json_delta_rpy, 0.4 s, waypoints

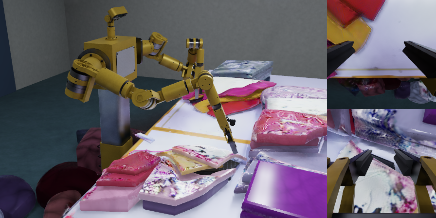R 713 -256 149, 39 11 -91, 27 -96 0, 46. L 345 490 134, 0 2 -100, -1 -100 -2, 91. Camera 903 -1735 877, -32 88 -34, 94 35 0

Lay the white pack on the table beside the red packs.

{"right": {"position": {"x": 6.2, "y": 8.6, "z": -21.1}, "rotation": {"roll": 0.1, "pitch": 0.3, "yaw": 0.0}, "grip": 0.00}}
